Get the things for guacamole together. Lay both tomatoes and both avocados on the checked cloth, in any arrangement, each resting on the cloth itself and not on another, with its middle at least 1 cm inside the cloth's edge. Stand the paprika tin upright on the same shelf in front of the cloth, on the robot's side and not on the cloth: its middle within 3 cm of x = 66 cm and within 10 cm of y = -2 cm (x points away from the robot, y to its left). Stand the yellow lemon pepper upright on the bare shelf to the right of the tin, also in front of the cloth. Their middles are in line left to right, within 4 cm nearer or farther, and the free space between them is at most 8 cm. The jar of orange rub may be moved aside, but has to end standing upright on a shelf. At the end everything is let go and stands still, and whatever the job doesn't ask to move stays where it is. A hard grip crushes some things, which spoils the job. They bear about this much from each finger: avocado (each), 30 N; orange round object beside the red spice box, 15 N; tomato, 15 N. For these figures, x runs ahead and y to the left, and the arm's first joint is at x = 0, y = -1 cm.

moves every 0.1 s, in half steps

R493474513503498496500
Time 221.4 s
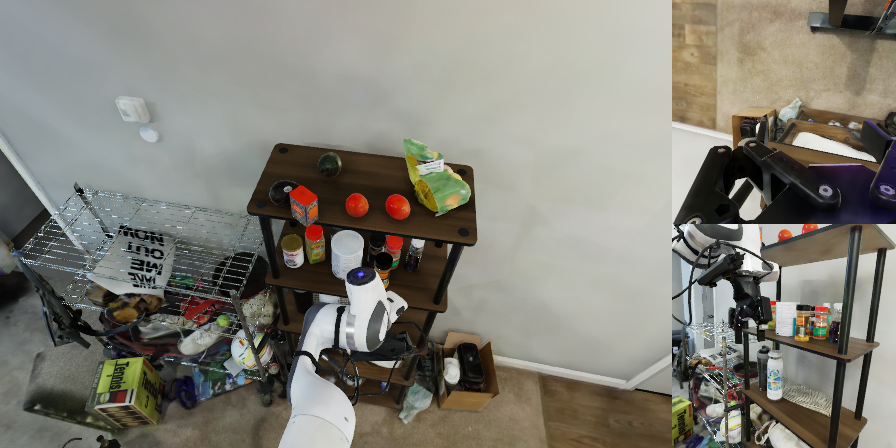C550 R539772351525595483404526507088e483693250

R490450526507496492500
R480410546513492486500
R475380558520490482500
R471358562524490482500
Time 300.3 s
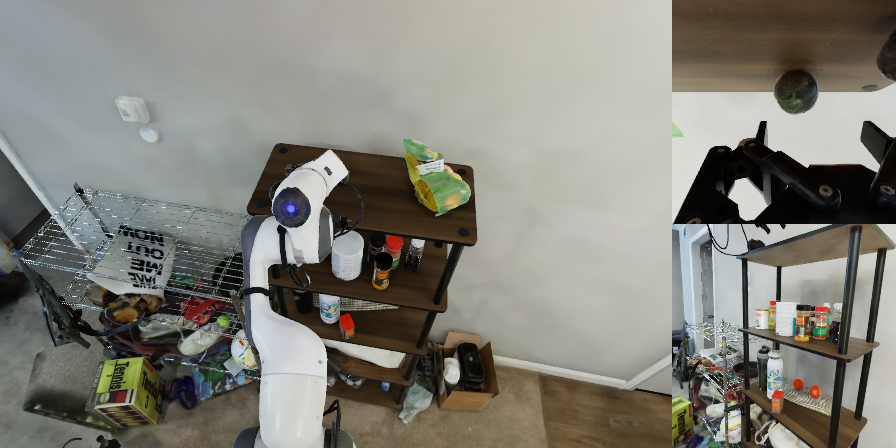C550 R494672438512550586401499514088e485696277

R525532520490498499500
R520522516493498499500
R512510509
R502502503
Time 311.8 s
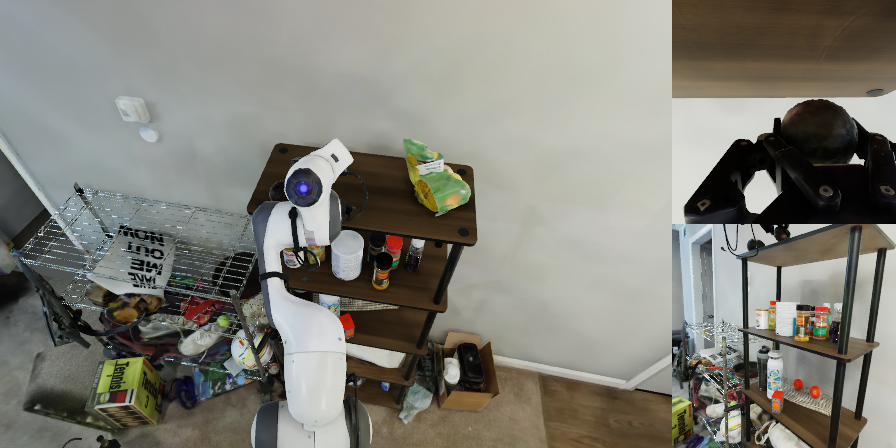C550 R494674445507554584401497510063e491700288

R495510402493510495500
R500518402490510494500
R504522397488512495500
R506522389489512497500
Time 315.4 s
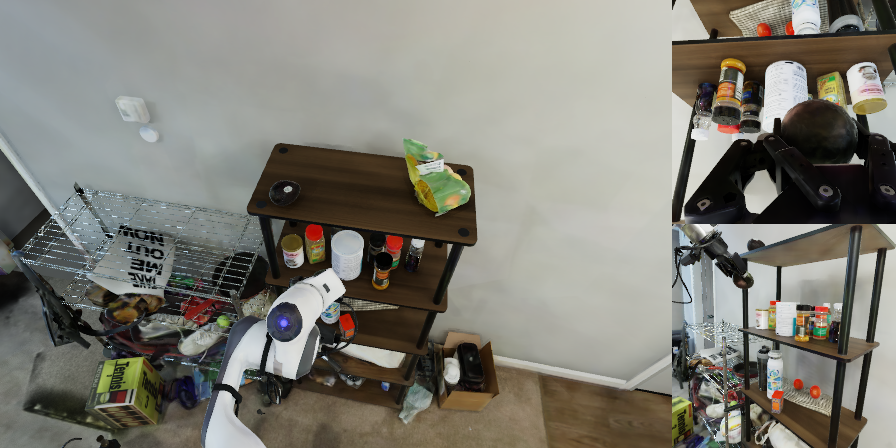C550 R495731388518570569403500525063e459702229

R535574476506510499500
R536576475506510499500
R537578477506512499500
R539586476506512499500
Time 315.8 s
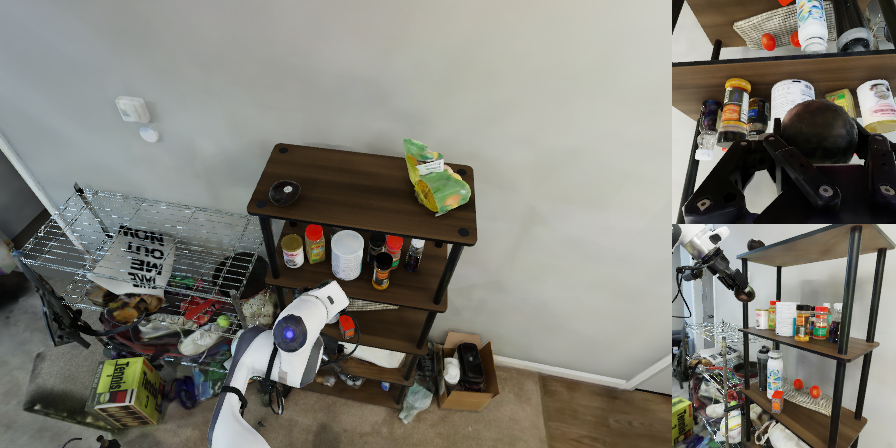C550 R498743387520570568404501527063e458702229

R536572478504510500500e497504490
R540574477504512500500e500502496
R542578481505512502500
R543588483504514503500
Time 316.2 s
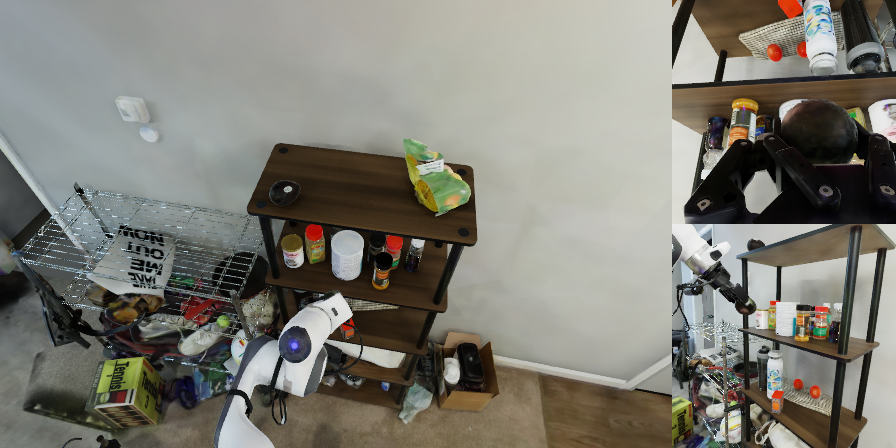C550 R501754385521571567404501529063e459702230

R537574484504512503500
R538578486504514503500
R540580485504514503500
R543588483501514502500
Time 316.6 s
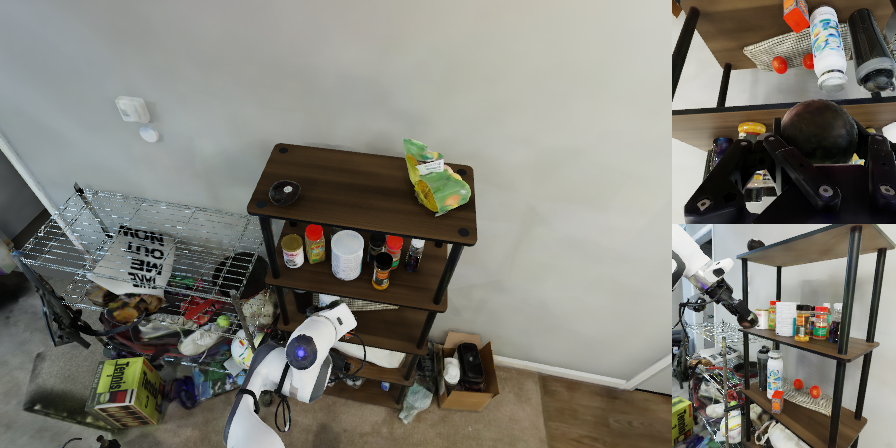C550 R505766384522572565405501531063e461700233

R541572484503514501500
R544574484501516502500
R548576484501516502500
R552586482501518502500
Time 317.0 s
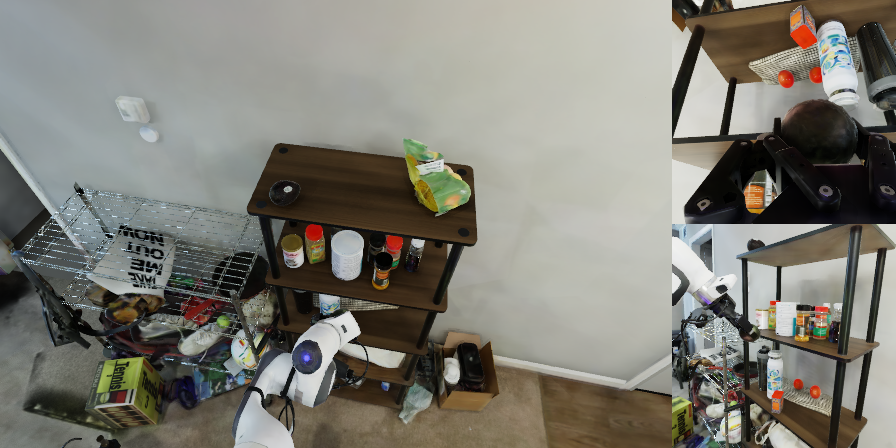C550 R508777383523574563406501534063e462698239

R546570483501516502500
R547574482501516502500
R549576481501516502500
R553584480499516503500
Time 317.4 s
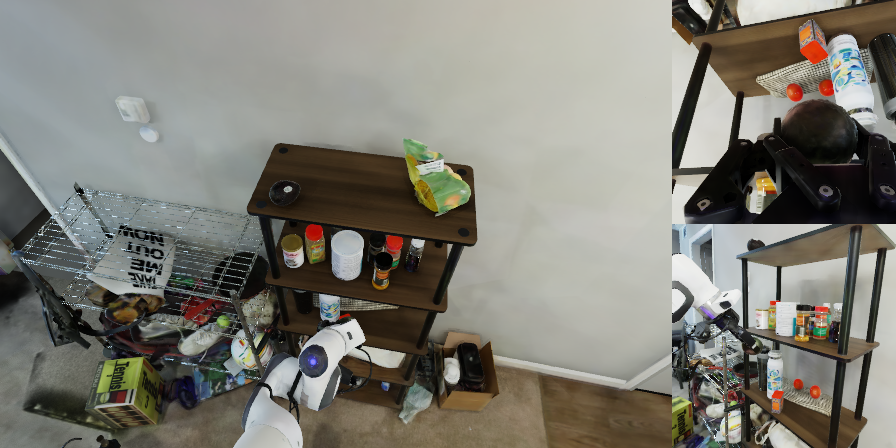C550 R512789382525576560407500538063e465696246

R547570481501514502500
R548572484501514502500
R549576486500512500500
R554584486498512501500
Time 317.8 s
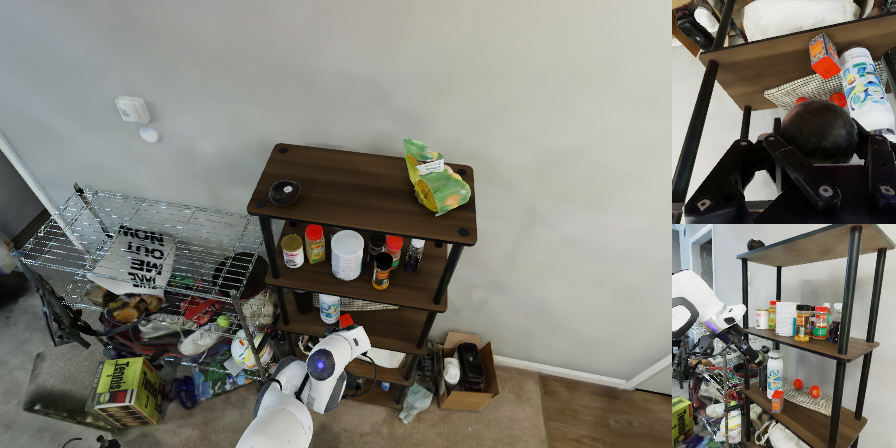C550 R517800381526578557409500541063e469695255

R548570487500510500500
R551570489503508501500
R554572495503504501500
R560580496
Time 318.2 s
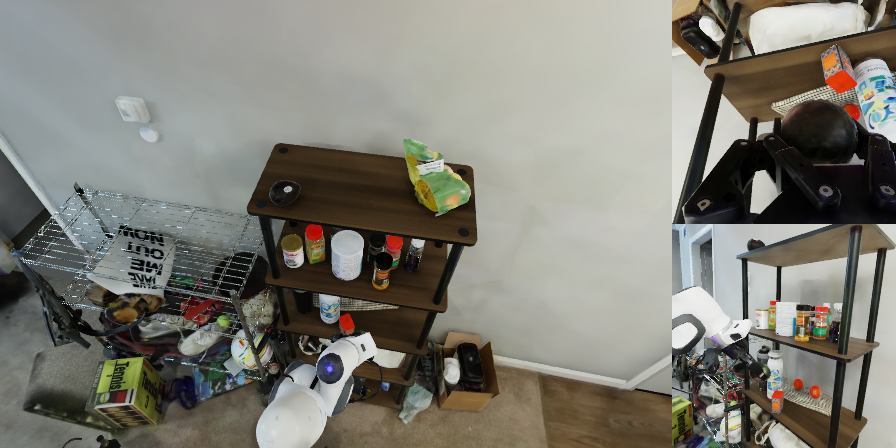C550 R523811381526579555409500542063e476694266

R551566497
R551566506504496500500
R554564515504494500500
R563570522506492499500
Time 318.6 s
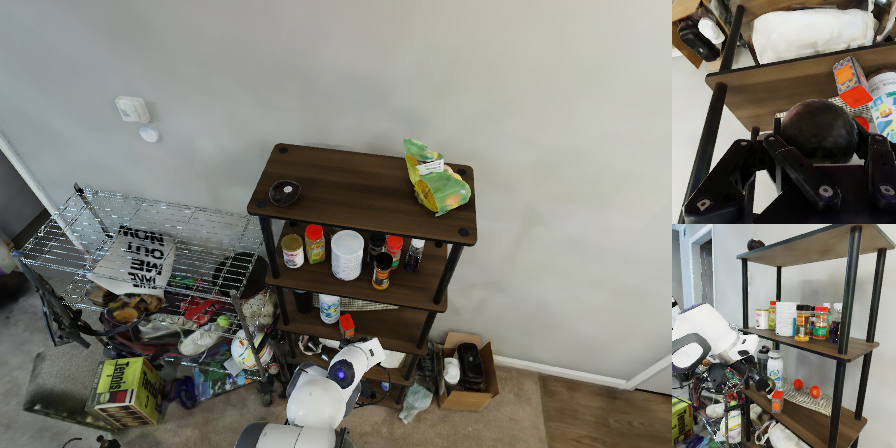C550 R529821382524580556408501539063e488696277

R554558518504494500500
R552560531507490501500
R553558541508488498500
R557560553510484497500
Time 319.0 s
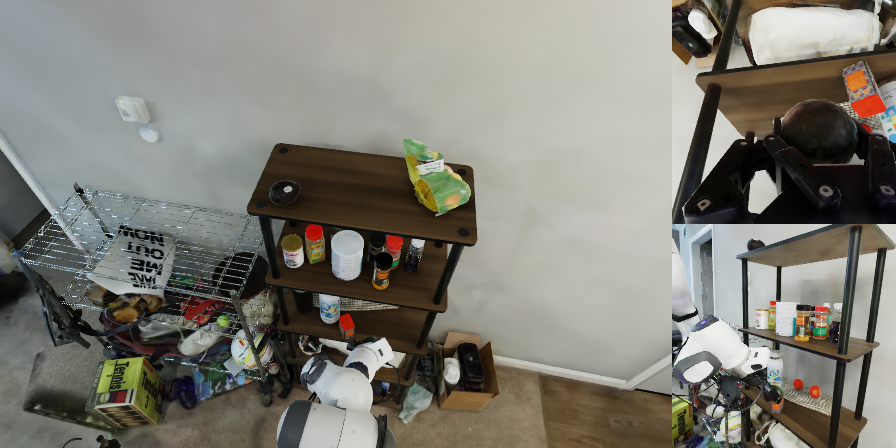C550 R534830387520579558405500533063e505701285

R547550542508486498500
R542546554508484498500
R536538564510480497500
R535534579511476496500
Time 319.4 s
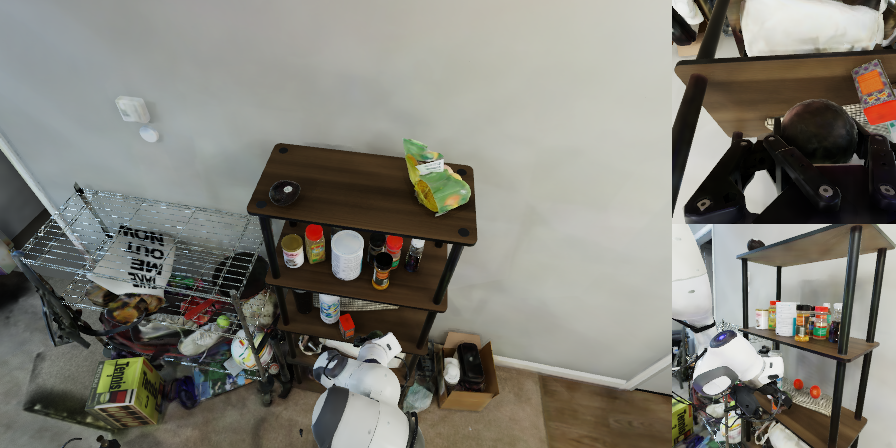C550 R539837396514578561403499523063e519709291

R531524563511482496500
R527524565511482496500
R520522572511478499500
R515520583512474498500
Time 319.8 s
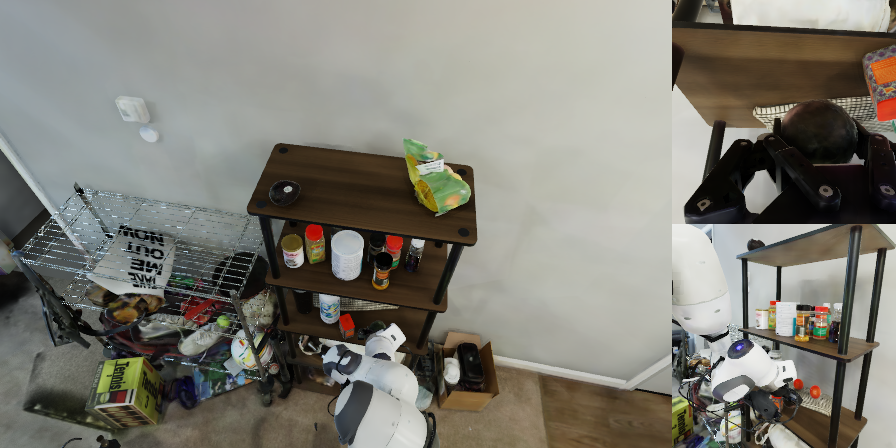C550 R541840407507574567401500511063e529718295

R514518566509480500500
R506518568509480500500
R495518572510478501500
R484518582510472501500
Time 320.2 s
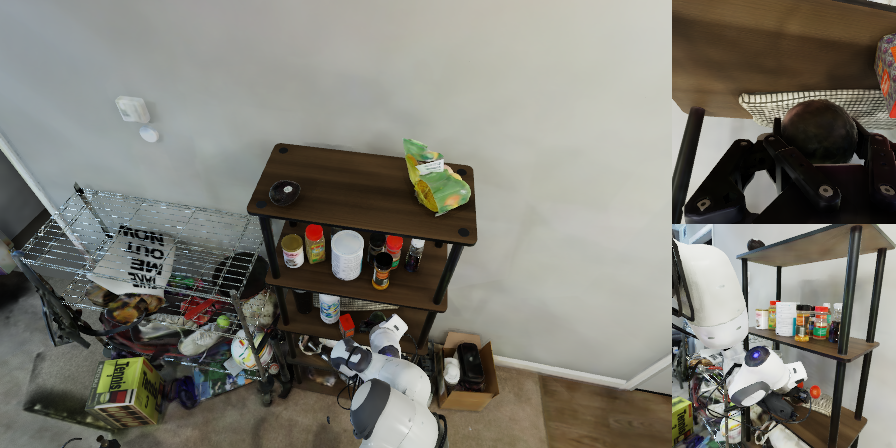C550 R541843418500571570400500499063e536727298

R487514567508478502500
R483514567510480501500
R475514569511478503500
R464516578511474503500
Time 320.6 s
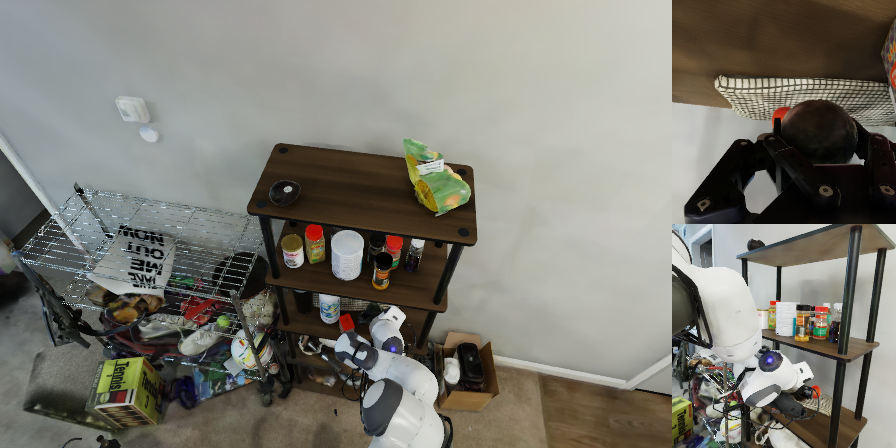C550 R538845429491569572401500488063e542736301

R470512561511480503500
R469512563511480503500
R464514566511478503500
R455514576511474503500
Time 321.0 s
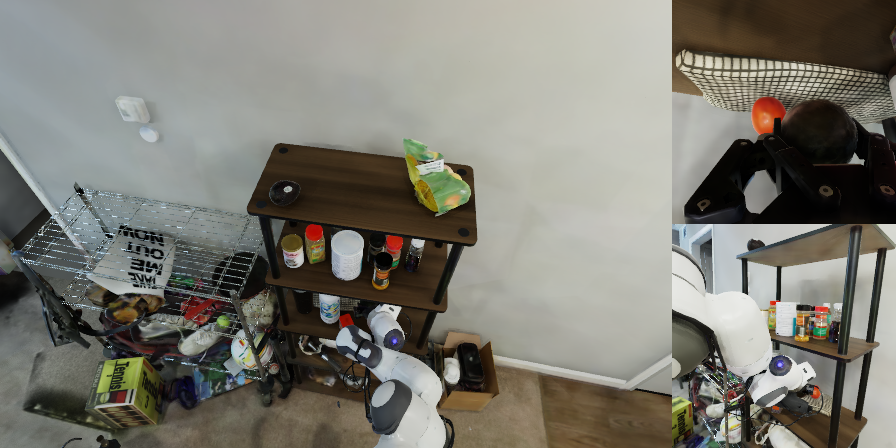C550 R532848439482565574403500476063e546747303

R467510560509480504500
R466514563509482504500
R464518562509482504500
R460516564509482504500
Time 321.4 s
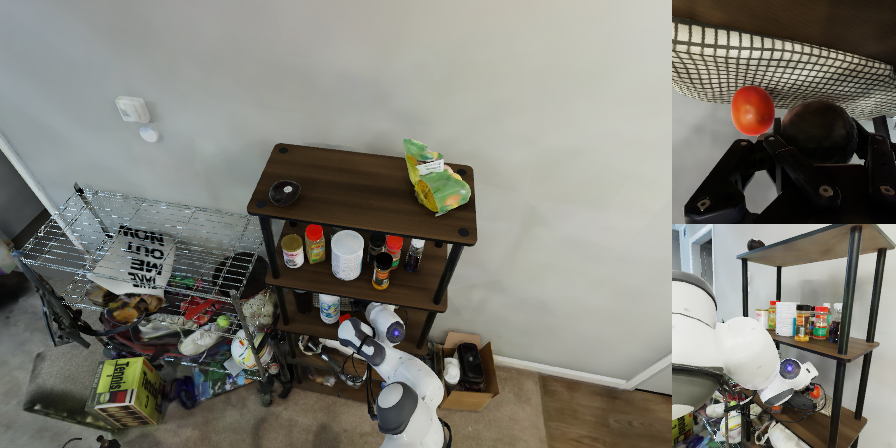C550 R527850448474562574406499467063e548758306

R463516560509482504500
R470520549508488502500
R478522538505492502500
R481522527
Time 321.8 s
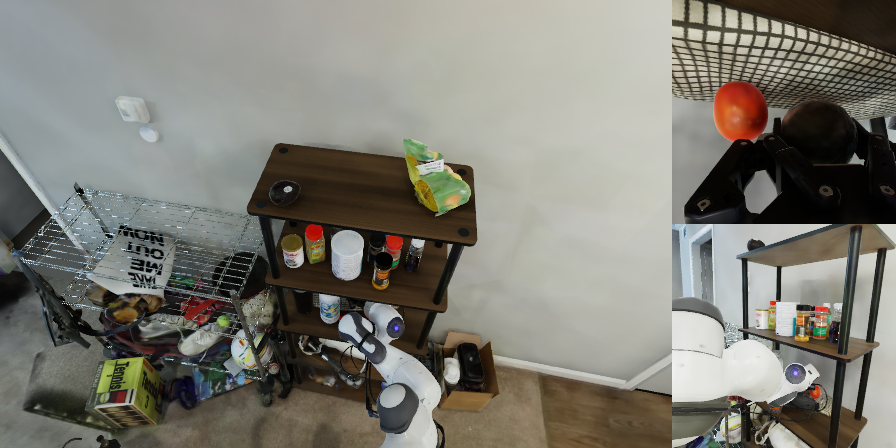C550 R524854454469559574408499462063e548768308

R481518520
R482512517
R483508514
R482506513
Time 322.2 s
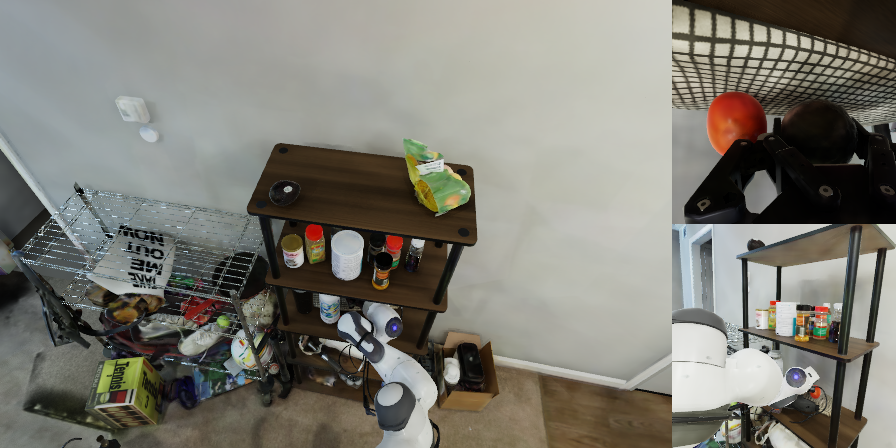C550 R523858457468559574408499461063e546773310

R482506513
R483504510
R485500506
R488496502
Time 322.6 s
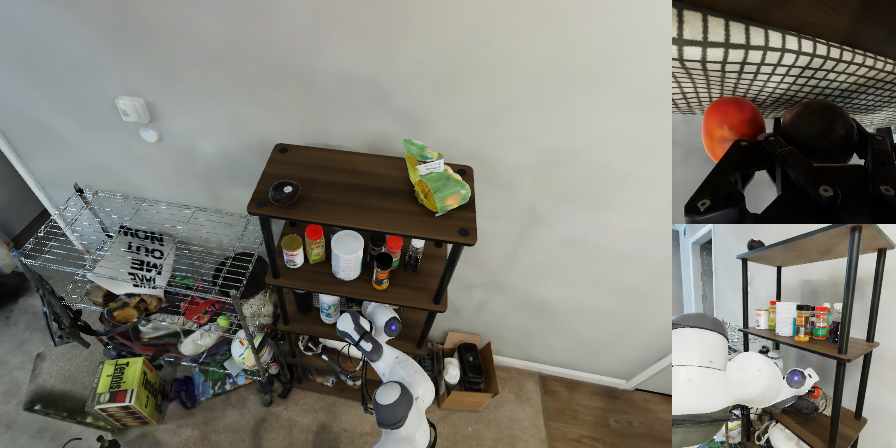C550 R523859458468559574408499462063e545774311

R488492500
R488492500
R488492500
R490494499
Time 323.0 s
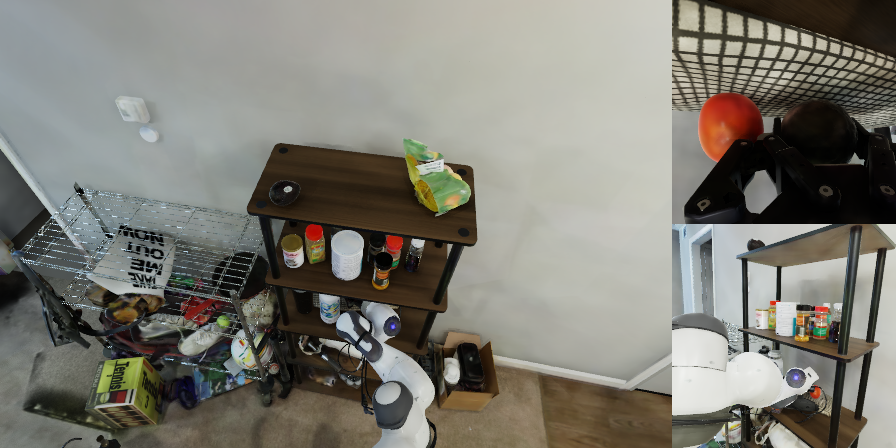C550 R522859458468559574408500460063e545775311

R494496497
R495498496
R497498495
R497498495
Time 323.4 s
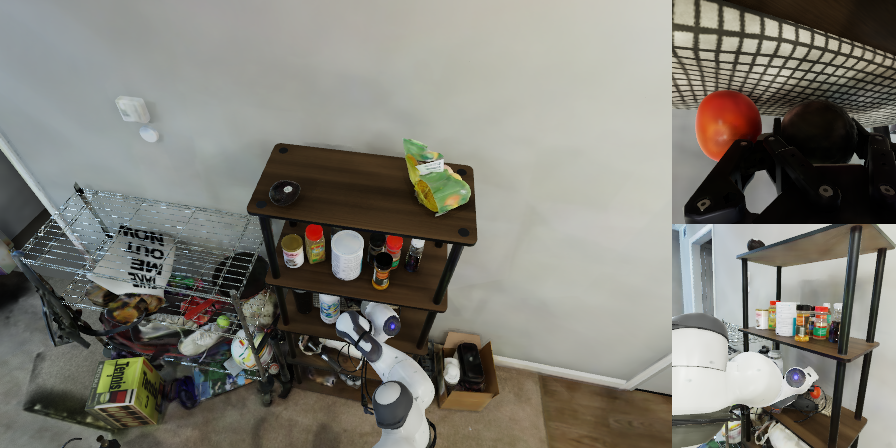C550 R521859458468559574408500460063e545775311

R498498497
R498498497
R498498497
R498498497
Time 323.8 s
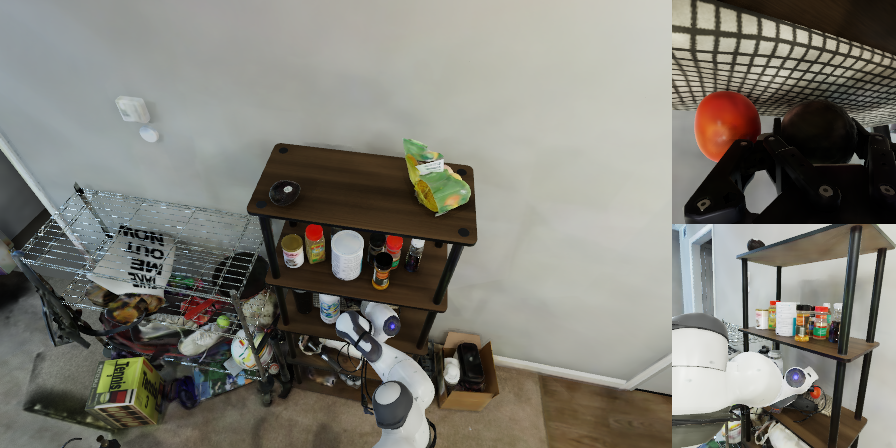C550 R521859458468559574408499460063e545775311

R498498497
hold
hold
R503500496
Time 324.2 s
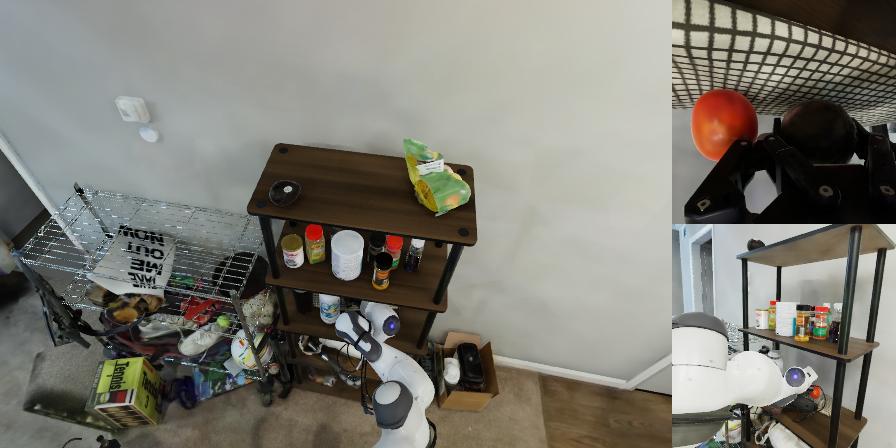C550 R520858458467559574408499460063e545774311

R503502498
R505502497
R505502497
R503502498
hold
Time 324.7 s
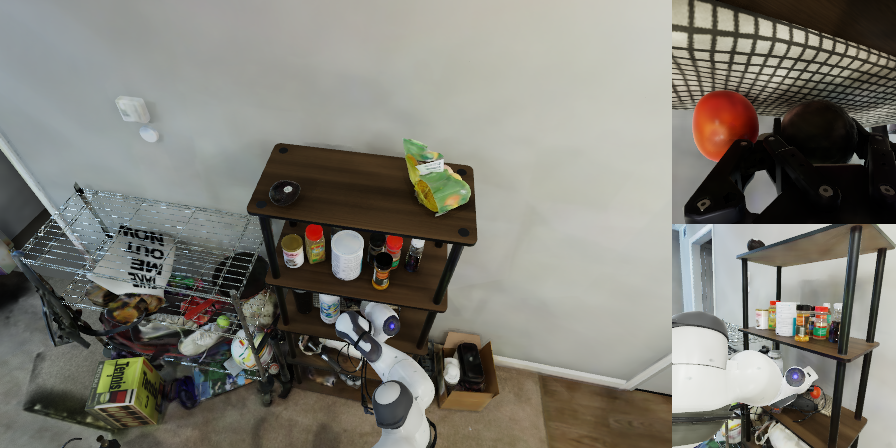C550 R521859458468559574408500460063e545774311

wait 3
R500500500500500500510
R500500500500500500510
R511482478500500500508
R518468455
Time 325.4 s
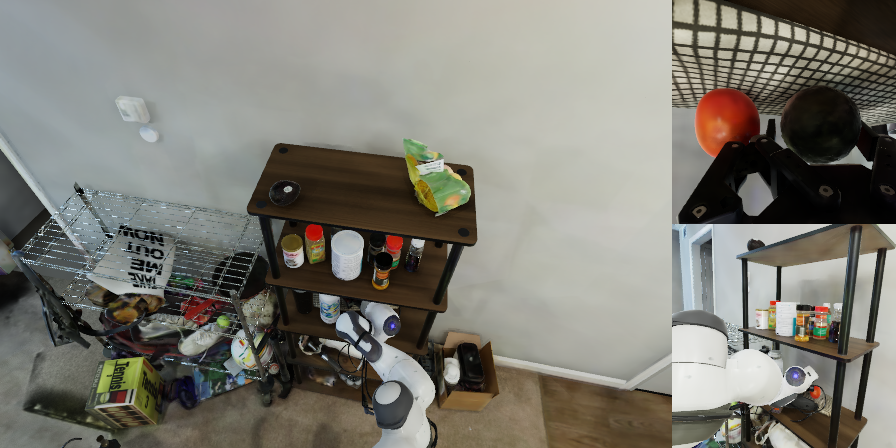C550 R521857457468559574408500460074e546772310

R532458434500504500500
R540452420497510499500
R536452418497512499500
R536460413494518497500
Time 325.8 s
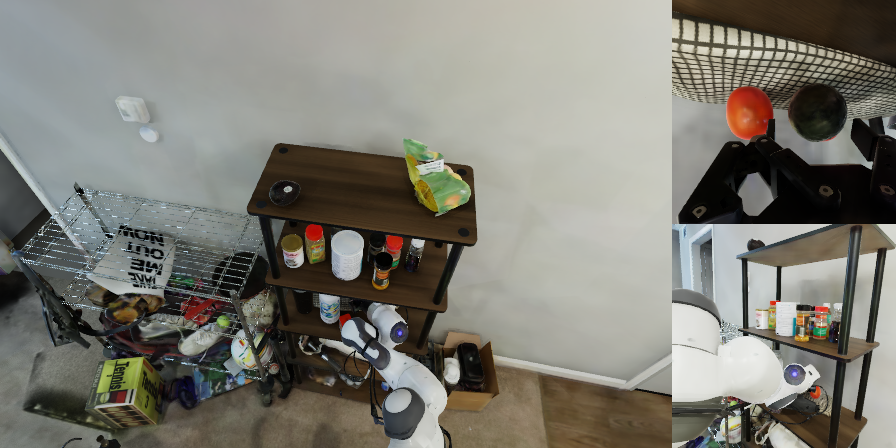C550 R528851447471560574407499464074e551763303

R537466415493524495500
R541468413491526496500
R529470433493522495500
R528466431491522496500
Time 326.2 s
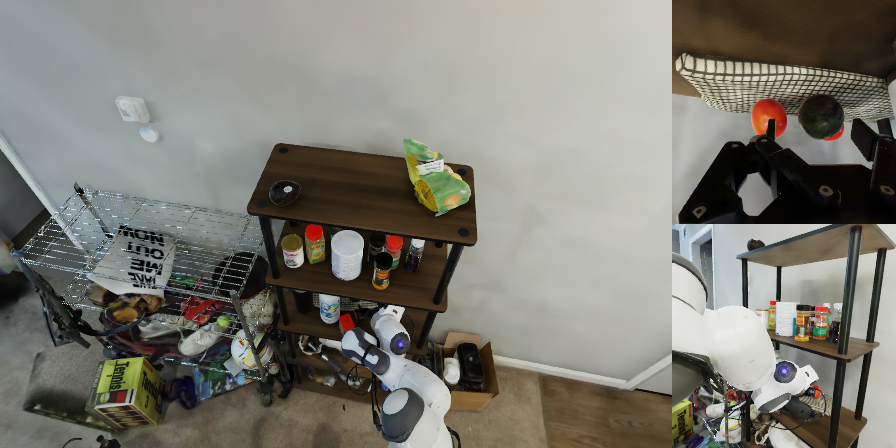C550 R535849436481564574403499476074e550749299

R529466429491524496500
R531464421491528496500
R521466435494522497500
R509466431491522496500
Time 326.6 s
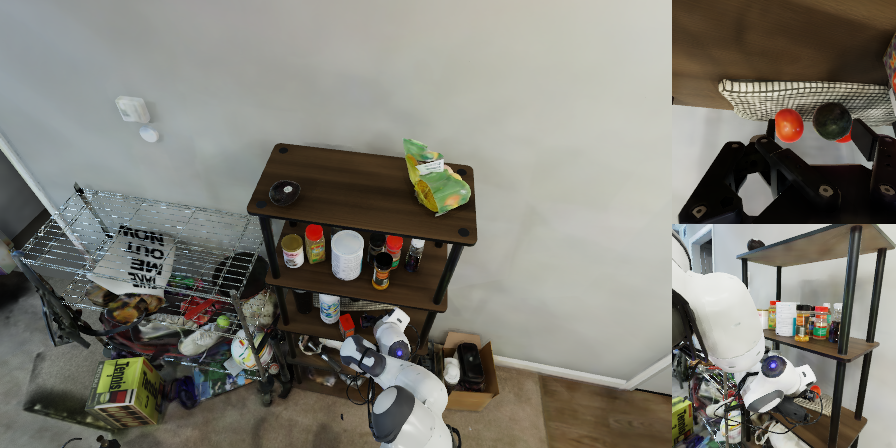C550 R541846425491568573401499489074e545736297

R499466425491524496500
R494464416489526497500
R488468433491520496500
R473468432491520496507
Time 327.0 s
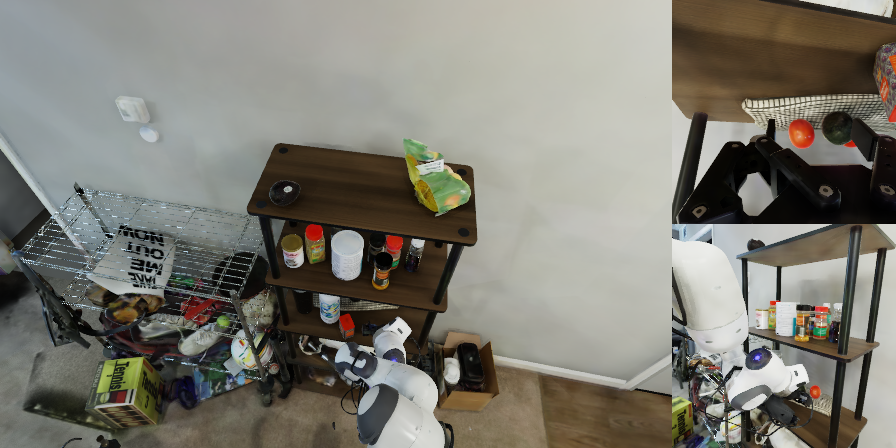C550 R544843412500573569400499502074e537724295

R463468431492522498507
R454470423490524499505
R455472440492518498500
R451466441492516498500
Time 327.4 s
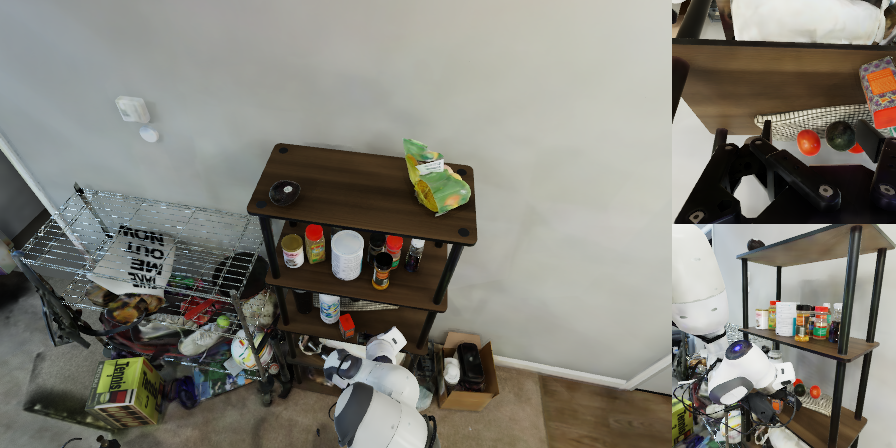C550 R541841400508577563401499515081e526714293

R444462442494516497500
R439460436493518499500
R442464450495514498500
R427442447499516498500
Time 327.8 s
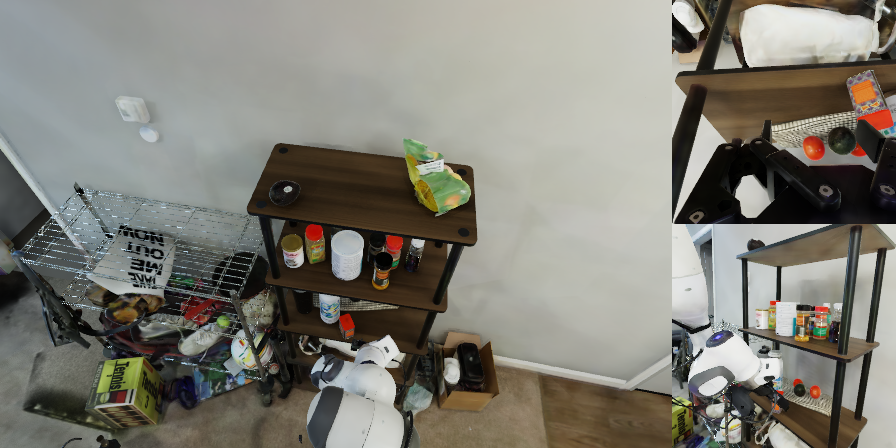C550 R536837390515580558403499526081e513706290

R410420445503520496500
R391392458509518495508
R380368471516514491508
R407396486513506490506
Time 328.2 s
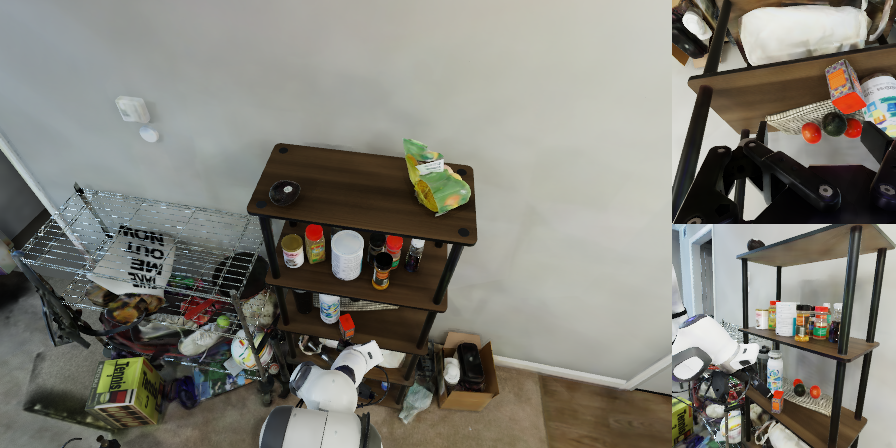C550 R524823384522577560407498537088e494698281

R412392494513502490500
R411390504511498491500
R401374516509494492500
R390360521508488493500
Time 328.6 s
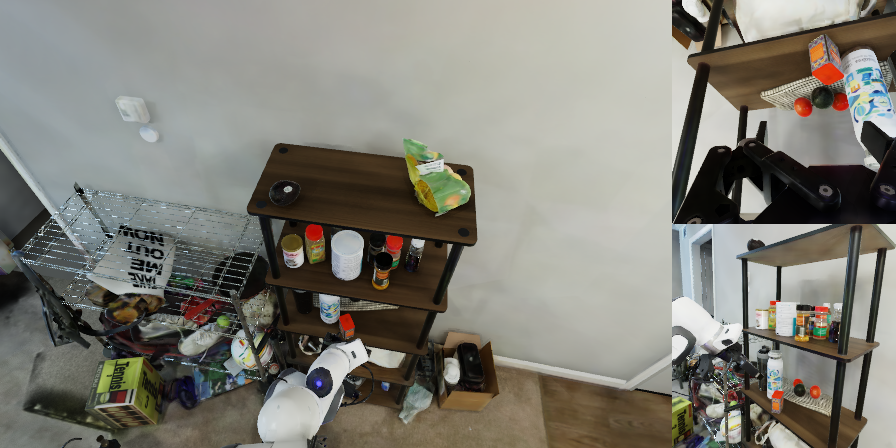C550 R515808383527572564409498540088e474695267

R387350520503484494500
R411392513502486495500
R412392515500484496500
R410390519496484497500
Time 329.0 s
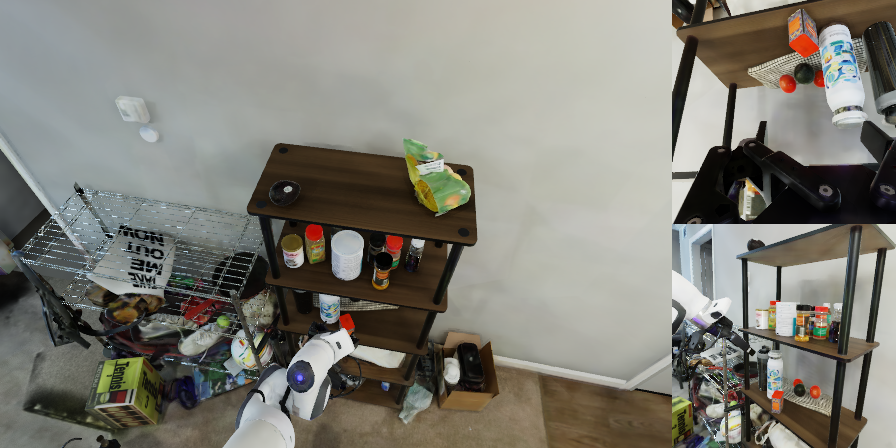C550 R505789384527569567408498538088e461697247

R399378525496482497500
R391360531496484497500
R389354531498486497500
R390352530498490497500
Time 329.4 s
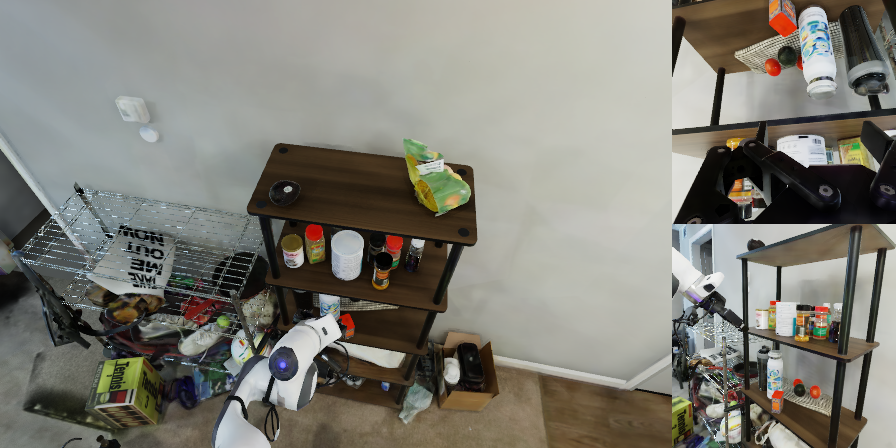C550 R495769385525568569407497536088e455702233

R393354530499492494500
R394356532499496494500
R398360535498500492500
R404360538498504492500
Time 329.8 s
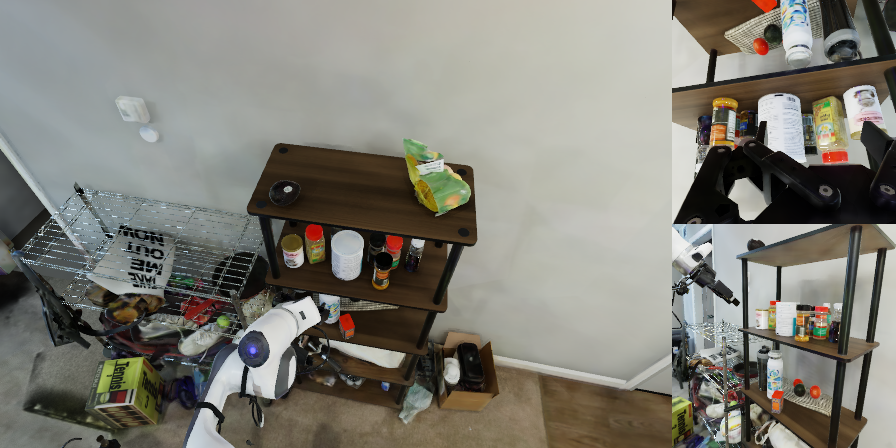C550 R483747386526566570408496538088e448708226

R408360540498508492500
R409358542498510492500
R408358545498510492500
R408356545498510492500
